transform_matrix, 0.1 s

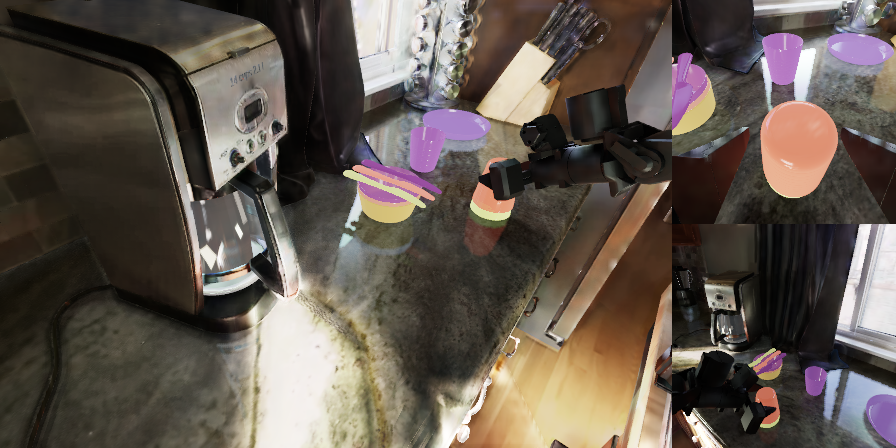R 357 -115 82, 79 -30 -53, -35 -94 1, 85. Camera 189 547 420, 52 -60 -61, -75 -67 2
matrix: 0.498 -0.348 0.794 0.357 -0.177 -0.938 -0.300 -0.115 0.849 0.009 -0.528 0.082; gripper: 0.085

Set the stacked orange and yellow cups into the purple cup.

matrix: 0.426 -0.348 0.835 0.357 -0.153 -0.937 -0.313 -0.114 0.892 0.005 -0.452 0.074; gripper: 0.086
